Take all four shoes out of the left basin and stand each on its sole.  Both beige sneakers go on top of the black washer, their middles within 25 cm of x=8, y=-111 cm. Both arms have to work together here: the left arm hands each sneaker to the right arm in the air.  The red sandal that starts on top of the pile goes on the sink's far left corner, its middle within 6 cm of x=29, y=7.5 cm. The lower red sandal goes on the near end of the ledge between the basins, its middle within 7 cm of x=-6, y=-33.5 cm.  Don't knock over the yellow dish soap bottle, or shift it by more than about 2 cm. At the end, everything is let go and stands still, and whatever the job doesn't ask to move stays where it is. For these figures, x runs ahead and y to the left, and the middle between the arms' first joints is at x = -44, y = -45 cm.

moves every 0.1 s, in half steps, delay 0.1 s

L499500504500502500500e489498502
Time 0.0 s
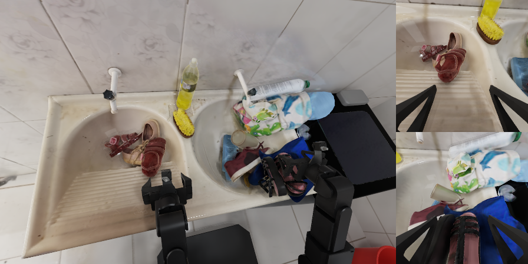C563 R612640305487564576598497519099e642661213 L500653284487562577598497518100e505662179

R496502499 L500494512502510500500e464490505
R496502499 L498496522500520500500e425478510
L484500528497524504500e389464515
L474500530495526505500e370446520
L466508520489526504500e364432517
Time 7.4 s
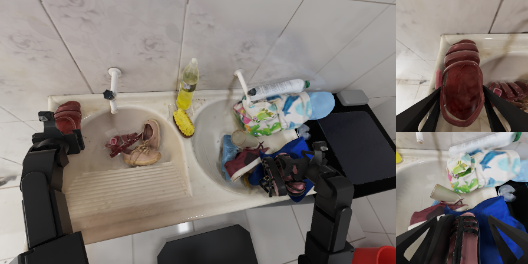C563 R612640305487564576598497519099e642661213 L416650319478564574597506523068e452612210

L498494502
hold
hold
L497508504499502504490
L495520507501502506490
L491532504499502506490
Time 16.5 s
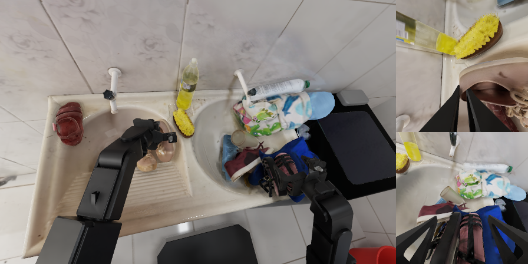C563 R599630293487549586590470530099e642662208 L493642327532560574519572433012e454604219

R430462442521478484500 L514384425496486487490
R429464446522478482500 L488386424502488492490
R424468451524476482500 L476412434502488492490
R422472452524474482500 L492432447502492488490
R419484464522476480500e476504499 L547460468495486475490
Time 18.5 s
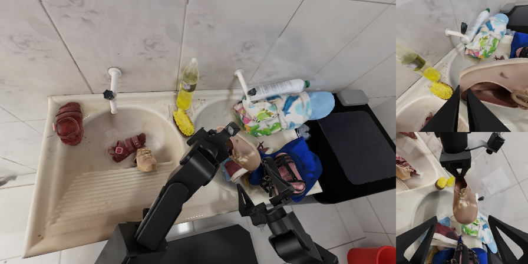C563 R561620279465516592553423534099e636661215 L535618312543552574576524440012e470627221

hold
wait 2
R498502512498498498500
R495502526494496497500
R497502546493496497500
R504502562493500497500
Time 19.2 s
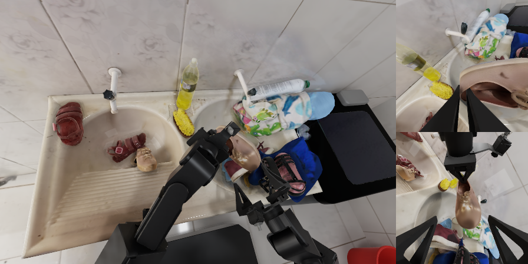C563 R558620281461519590551423538099e635660219 L535618312543551574576524440011e470627221

R502506564493500497500
R500510563493500497500
R497512557494502497500
R496512552
R494512540
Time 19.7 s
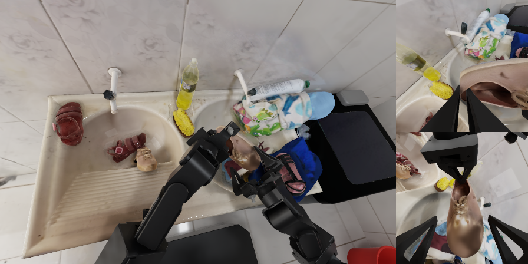C563 R556622294459524588547423543099e634657228 L535618312543551574576524440011e470627221

R496512532
R498504520
R502498511
R501494504
R502494502
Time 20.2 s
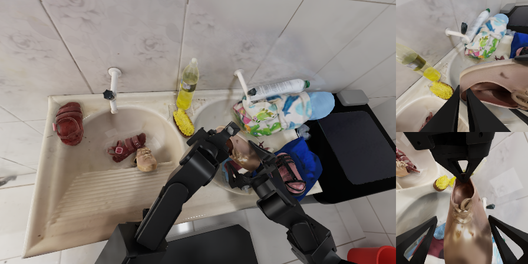C563 R554624299460526588546423544099e633656231 L535618312543551574576524440011e470627221

R502494502499500504460
R504494503499500504460
R502498500500502502460
R498500498498500502460
R497502495498498502460
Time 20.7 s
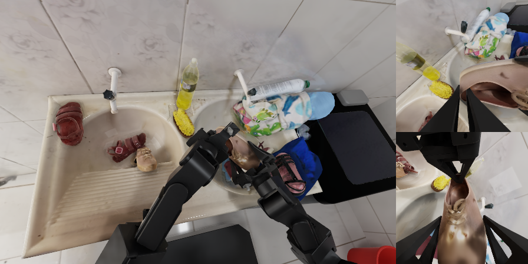C563 R555623300460525588548423543079e633656231 L535619312542552574576523440011e470628221

R498500498500500502460
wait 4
L502502500500500500540
L500502500500500500540
L504502499500502500540
L505504497498500502526
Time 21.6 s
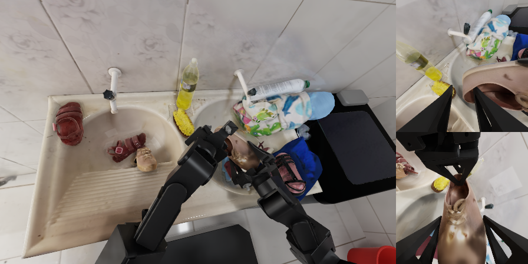C563 R554623300460525588548423543079e632656231 L534618312542550575577523441052e470628221

R504502501 L502508500498500502512
R504502501 L504506499500500500505
R504502501 L500504500
R504502501
R504504501
L494492489
L488486477
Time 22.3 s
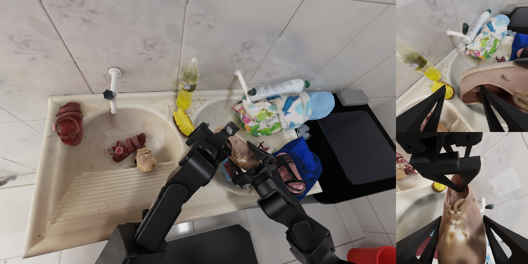C563 R554623300460525588548423543079e632656231 L535618312542551575577524441064e470628220

L473474460500498500500
L455470449498496502500
R518498499499504504490 L429488456485480501500
R535494499497510507490 L421510466475468501500
R576486498493520515490 L421540477465460501509
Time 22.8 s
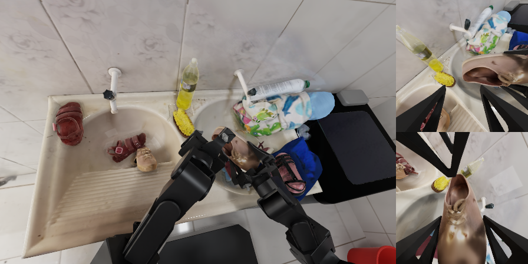C563 R556624300462526589550425544079e633657228 L526616302534559573583518447064e465626216

R603470495495528524490 L414554483458452504509
R629460494495536527490 L412556491456450504510e472466499
R636460490492538531490 L416560492455452501505e468454506
R642456493496540532490 L413568495451452509508
R642460493496538530490 L416566504454448507506
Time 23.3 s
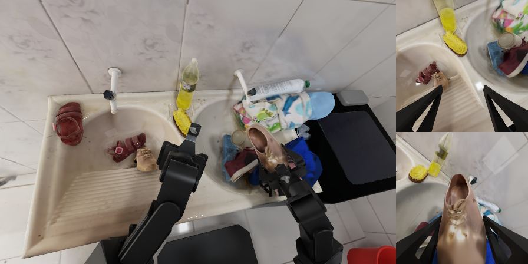C563 R582619299480528594575442533079e637660219 L510629298509583555597504478078e462621216

R641470497495536527490 L422572505451452509509
R644474501495534524490 L414572512453450513506
R645486508496532520490 L430580517451448509510e513406570
R648494512497530518490 L435580522451446511507
R646506516497526518490 L445572530457454510508
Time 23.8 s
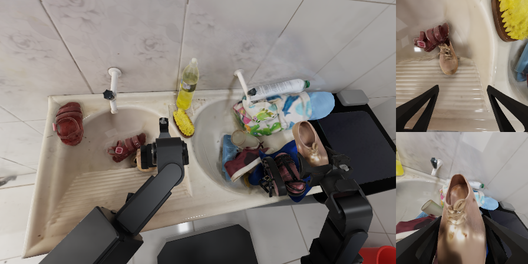C563 R618615300501533594593466511079e647660212 L493649299488599509597509523093e460597231

R647512520495528513490 L462568527462458505505
R644524524492526511490 L462548519472464507505
R641530529491522513490 L462530515482474507500
R645536532492522511490 L475510512493486505500
R647538532492522511490 L487502506498492502500e510474514
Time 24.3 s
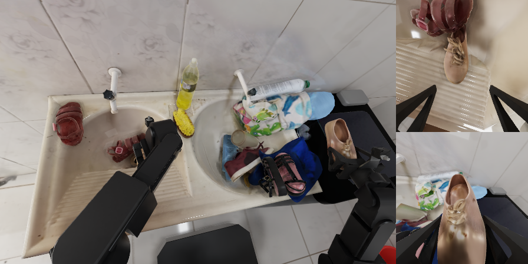C563 R648618305511536592598478497079e659657207 L488660303486598485589518541100e470591243

R642544534492518511490 L495498503e506468511
R642544534492518509490 L488488508
R642548534492518509490 L495492505
R640548535492516509490
R642548534492516511490 Le506472509
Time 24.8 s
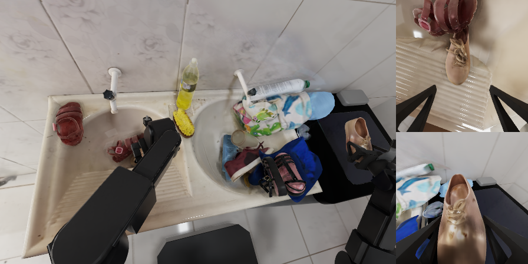C563 R683629314520542589598488484079e671651206 L487660303486598484589519542100e471587245

R644544536494518511490 Le508466512
R641538537496518511490 L491490506501502506500
R636530543498516512490 L500496502
R639532539496516511490
R639536537495516513490 Le508470510
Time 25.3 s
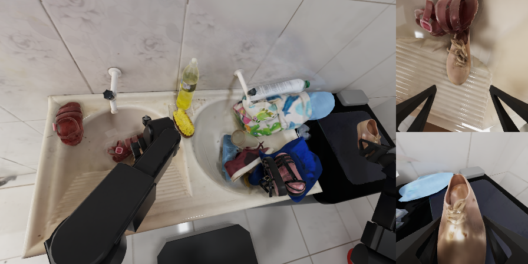C563 R711639322526547585596494474079e680644210 L487660303486598484588519543100e472584246

R617538529496514511490 Le510466512
R594540522496512509490 L489492506503504507500
R550542514499506506490
R521540508 L505504495
R501524506 L501504496e507482507
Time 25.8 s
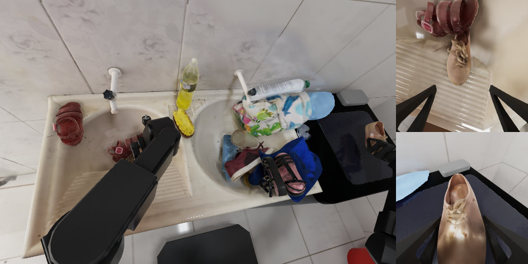C563 R733650327530550581594500466079e687636217 L487660304487598485588519543100e473580247

R497506506 L498502498e507482507
R495498507 L491496502
R495496507 L504498503
R495496507
R495496507
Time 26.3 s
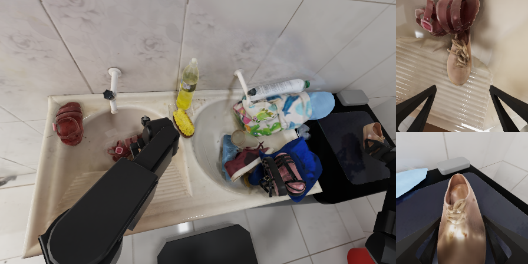C563 R733651327530550581594500466079e687636218 L486660303486598485588519543100e473578248

R497496507
R497496507
R497498504
hold
hold
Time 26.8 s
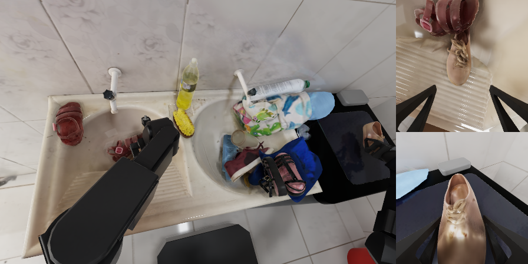C563 R733650328529550581594500466079e686635218 L487660303487598484588519543100e474578248

hold
R500502500 L488512498498500502500
R500506500 L476526497
R500512500498502502490 L470546496494500501500
R500516500 L469558494491500502500
R498516502 L474568489489500504500
R498518502 L481564490491500502500e526530513
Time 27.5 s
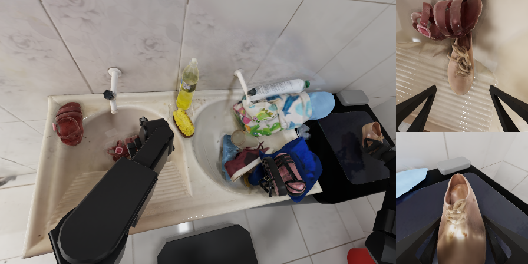C563 R733652328530550581594499466079e686635218 L483668304486597482590520539100e475582249

R498520502 L483550493e520522510
R496522501 L480540490
R496522501 L484538487
R494522501 L490540486
R494522501 L496536487
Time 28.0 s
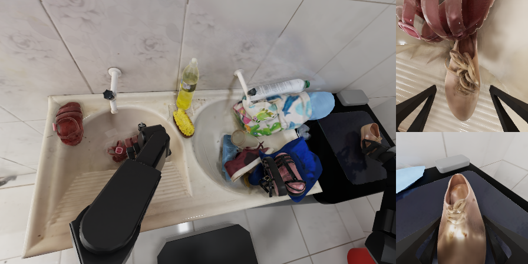C563 R734654328531550581594499465079e686635218 L481676303485597481590521539100e479586250

R491520502 L498532489
R492516500 L498520491
R491510502 L495512493
R493508503 L497508495
R493506503 L497508495
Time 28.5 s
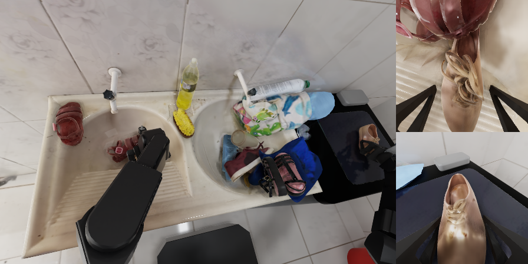C563 R734656328530551581594499465079e686636219 L480680302485597480590522539100e479589251

R494506501500500502521 L497508495
R494506501500500502521 L499508494
R494504501500500502519 L499508494
R496504501 L499506496
R496504499
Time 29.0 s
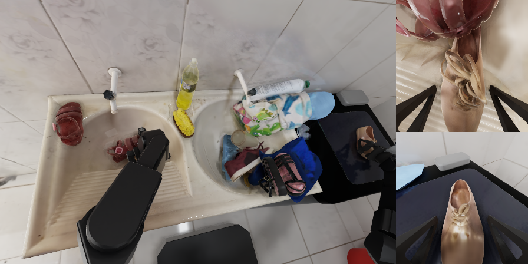C563 R733657328530551581594500465097e686636219 L480681301485597479589522539100e479589250

hold
hold
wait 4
R500494492 L498500500500500500460
R496486487 L498500500500500500460
R492466478 L498500500500500500460
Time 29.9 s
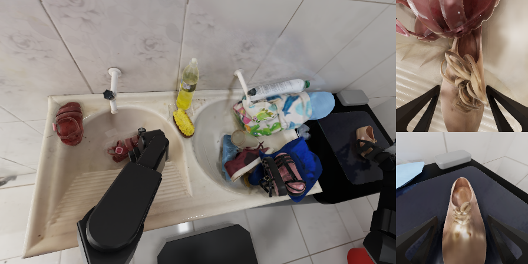C563 R732657328529552580594500466097e685636218 L480681301485597479589522539079e479589250

R493456464 L500500500500500500460
R480446457505494497500 L502500500500500500460
R463438458507490495500 L500500500500500500460
R440442460509482494500
R417448464512472492500
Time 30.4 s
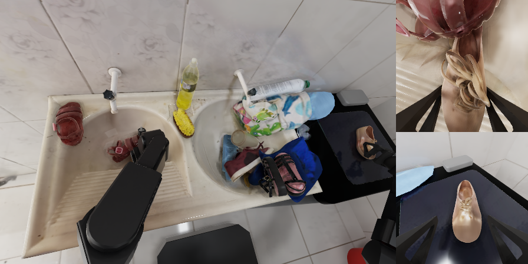C563 R726647320525551582595501470097e684640210 L480681301485597479589522539072e479589250

R411454465512470492500
R411456465512470492500
R411454466512470492500 L507490497e499484504
R409454464509470494500 L512480492e496476501
R409456464509468494500 L519460483498506502490
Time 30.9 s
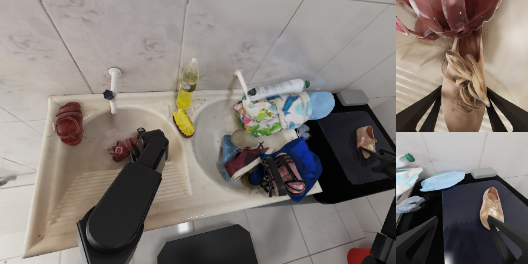C563 R702638313503543590600499498097e682644199 L480681302485597480589522541072e479588250

R407456466512468492500 L530444479498508500490
R409462464512468492500 L531414475505526497490
R405466463511466494500 L534392472511544494490
R405470465510466492500 L531372465516558493490
R401470467510464492500 L534372460516566491490
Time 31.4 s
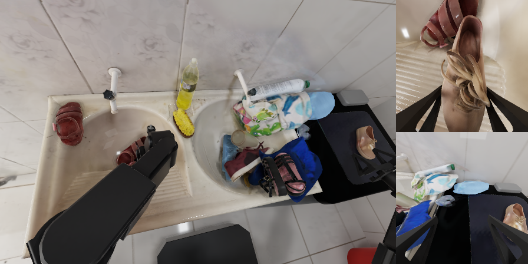C563 R679628306478535591596493526097e682645193 L487664297484598487596519523072e470575245

R393476465509460494500 L543378455516570491490
R397476466512460492500 L545382456518568493490
R399478466512460492500 L555394460518568493490
R399478466512458492500 L564402465518568493490
R399480464510458490500 L577420472516564493490
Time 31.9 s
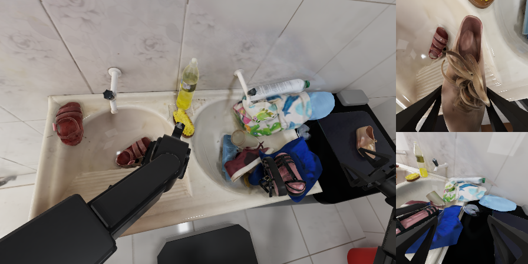C563 R651622298446526580580485558097e683644192 L501634289493599512591512460072e458555231

R401478467510458490500 L586426478518564491490e490476478
R399474466514454489500 L602434487520566492490e499488494
R398474470516454491500 L610440489520564490490
R401470473516454491500 L624454493520564492490
R400474469516454491500 L639460496520566494490
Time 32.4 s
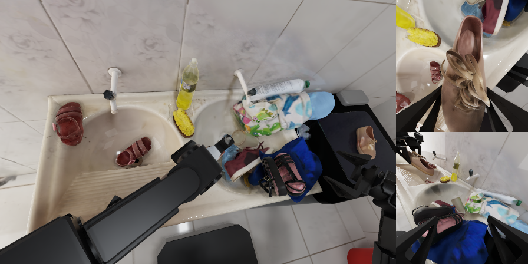C563 R628619290423523560555476580097e685642198 L521622286510596525561514422072e458551229

R404474469516454491500 L645464497520568494490
R404476469516454491500 L639468498520566494490e554506557
R419480474514462492500 L624472502518556493490e553510553
R437484480511470494500 L615476506514548490490
R456492485507478495500 L578488505509534496490
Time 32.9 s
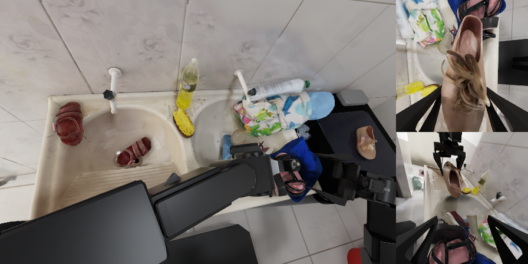C563 R605614283407522531522463591097e684639214 L555615285532590528511526404072e469551241

R467492492505484495500 L555486509507522495490
R486496497503492496500 L523492507504510499490
R496498497 L509496504
L506496501
L506496501
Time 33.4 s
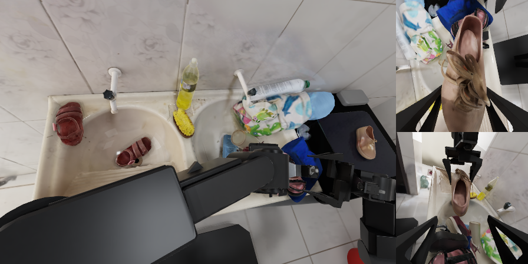C563 R599613281405523523512460591097e683638219 L564613285538589527498529404072e475550246

L506496501
L504496501
L502496502
hold
hold
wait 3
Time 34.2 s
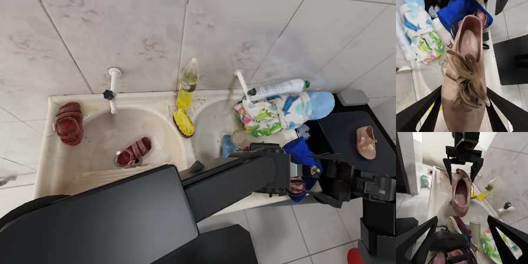C563 R599613281405523523512460591097e683638220 L564613285538589527498530405072e476550246

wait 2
R485500503494500499500
R469502504488498498500
R450506505485496493500
R440506505481496492500
R438508502487496495500
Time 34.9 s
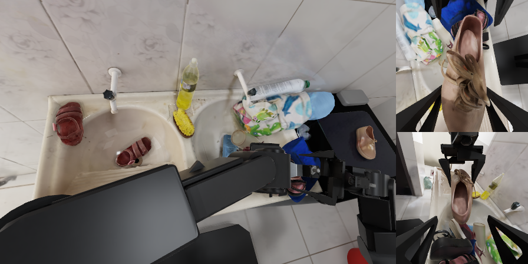C563 R592614282406528519510469594097e682636225 L565613285538589527498530405072e476550246

R440512503494496499500
R447512502
R453510503
R475506505
R487502504
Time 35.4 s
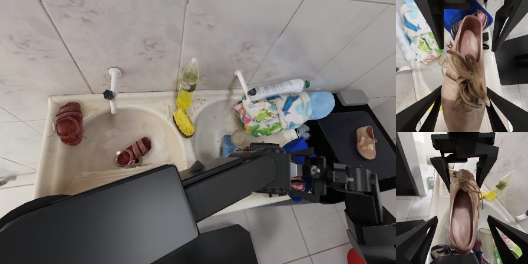C563 R582616283406531516507473596097e677637232 L565613285538589527498530405072e476550246

R491500502
R491498502
R492498500500502502460
R492500500500502502460
R494500499502500502460
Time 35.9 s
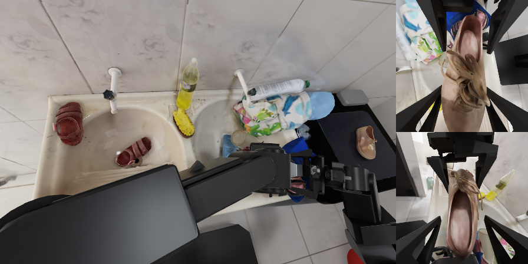C563 R581616283406530517508473596074e676638232 L565613285538589527498530405072e476550246

R496498497500500500460
R500500500500500500460
R500500498502500500460
R500498500500500502460
hold
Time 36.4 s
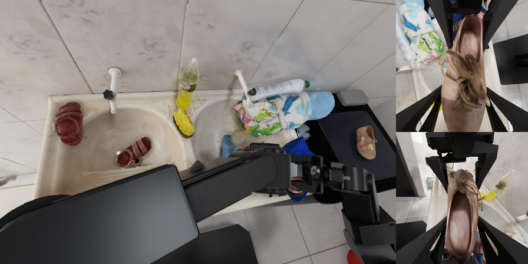C563 R581616283406530517508473596055e675638232 L564613285538589527497530405072e476550246

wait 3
L500500500500500500530
L500500498500500500530
L500500498500500500527
L500502498500500500507
hold
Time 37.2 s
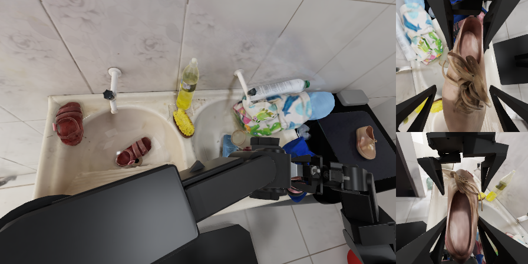C563 R580616283406530517508473596055e675639232 L564613285538589527497530405100e476550246

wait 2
L493488495
L487474491
L476454487
L464436487502496498500
R517502505498508500490 L437458498504478499500
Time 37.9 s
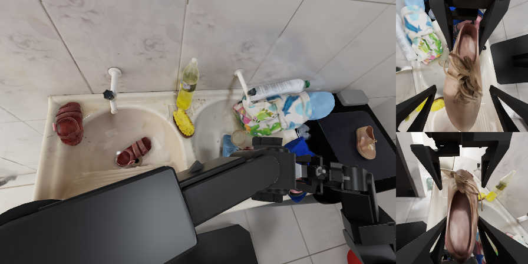C563 R580616283406530516508473596055e675639231 L563608283538589526498529404100e474548244

R531502508496514499490 L422490505504464499500
R566506509494524499490 L401532507501452496500
R590508509494532497490 L390556511501442496500e430556452
R614506512492540498490 L378580509496436497500e435570455
R620504511492544500490 L387580505495436495500
